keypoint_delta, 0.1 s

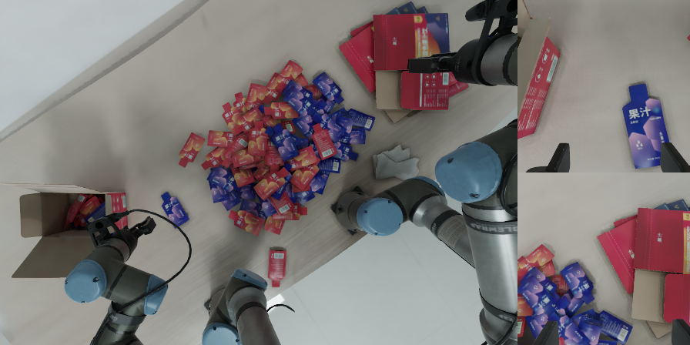R 384 560 281, -6 89 45, 99 0 13, 88. L -385 820 -121, -11 96 27, 93 0 37, 74. Camera 999, 0 100 5, 100 0 0

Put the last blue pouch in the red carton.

R500500500496500499505500500 L579539476489503496507503479
